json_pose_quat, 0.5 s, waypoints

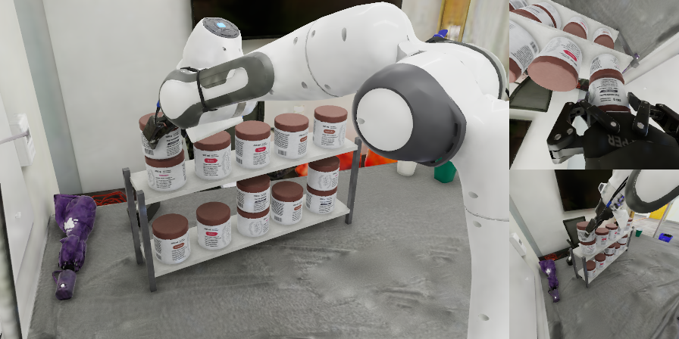R 714 347 399, 49 28 -83, -49 87 0, 86. Camera -259 433 843, 84 -26 -48, -29 -96 0
{"arm": {"position": [0.714, 0.347, 0.399], "rotation": [0.285, -0.243, 0.924, 0.075], "gripper": 0.086}}

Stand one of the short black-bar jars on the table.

{"arm": {"position": [0.706, 0.348, 0.417], "rotation": [0.291, -0.243, 0.922, 0.077], "gripper": 0.046}}
